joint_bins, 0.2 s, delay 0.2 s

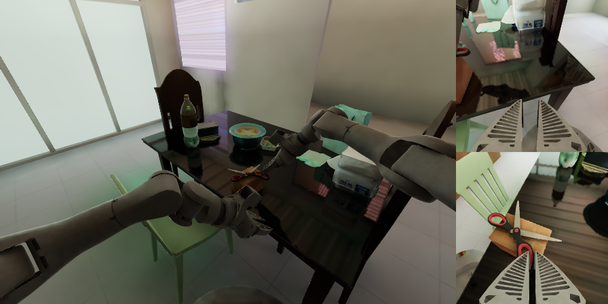R joints -7 -32 -56 -53 15 -35 62, 565 -142 116, 27 51 -82, 87 -49 -1, 8. L joints 38 45 55 -130 -60 59 8, 289 -99 93, 32 -63 -71, -89 -45 0, 29. Base. Camera -119 26 639, 86 -1 -51, -2 -100 -2

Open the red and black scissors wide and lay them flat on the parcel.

128 129 128 131 128 129 128 0 128 128 128 128 128 128 128 62 128 128 128
